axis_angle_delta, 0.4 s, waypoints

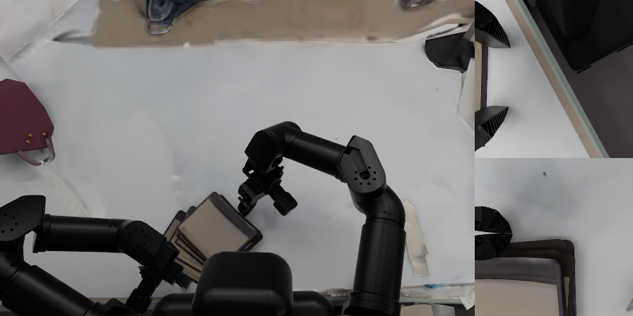R 385 -10 13, -21 25 -94, -62 71 33, 0. L 192 202 -1, 0 0 -100, 51 86 0, 76. Camera -18 -4 1198, 44 1 -90, -1 -100 -2

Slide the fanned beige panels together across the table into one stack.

right position: -0.8 -0.8 0.0; rotation: 0.57 0.51 0.65 5.9
left position: 0.1 0.0 -0.1; rotation: 0.50 0.10 -0.86 0.5; gripper: 7.5
